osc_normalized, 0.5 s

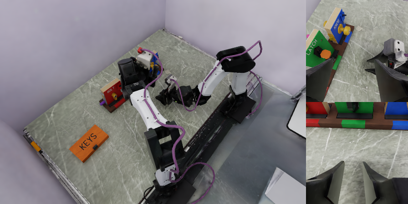R 332 -36 60, 97 12 -23, 10 -99 -9, 36. L 372 9 252, 28 -90 -33, -96 -29 -2, 80. Camera -47 446 939, 36 -41 -84, -75 -67 0

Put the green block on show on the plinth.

[0.000, 0.000, 0.000, 0.000, 0.000, 0.000, 0.21, -0.154, 0.275, -0.009, 0.032, 0.062, 0.484, -0.78]
